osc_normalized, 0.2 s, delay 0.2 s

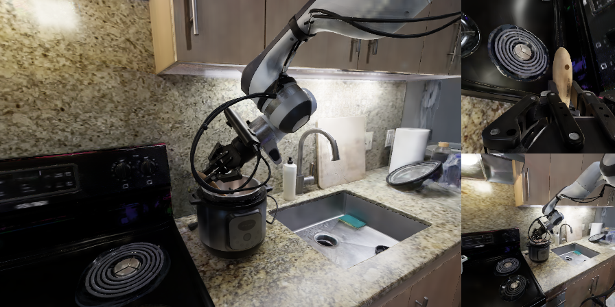R 645 202 281, 28 75 -60, 88 5 47, 23. Camera 98 382 490, 88 -41 -24, -43 -90 -2

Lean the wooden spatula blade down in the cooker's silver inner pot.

[0.010, -0.018, -0.031, 0.014, 0.005, -0.003, 1.00]
